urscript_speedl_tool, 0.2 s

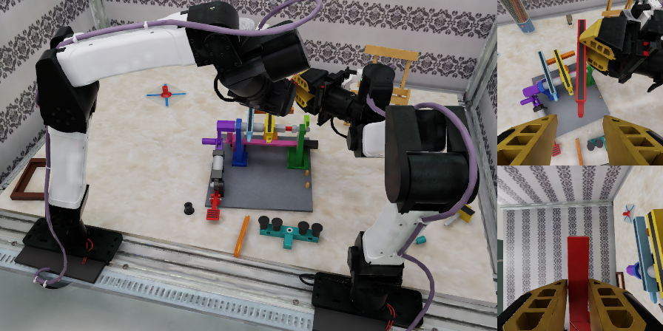R 98 503 755, -75 -1 66, -3 100 -3, 18. L 37 462 645, 30 71 64, 90 2 -44, 43. Camera 755, 0 70 71, 100 1 0

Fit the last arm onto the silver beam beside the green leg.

speedl(in_tool([0.001, 0.002, 0.001, -0.02, -0.01, 0.00]), a=5) # right
rq_move(255) # right
speedl(in_tool([0.000, 0.000, 0.000, 0.00, 0.00, 0.00]), a=5) # left
rq_move(134) # left
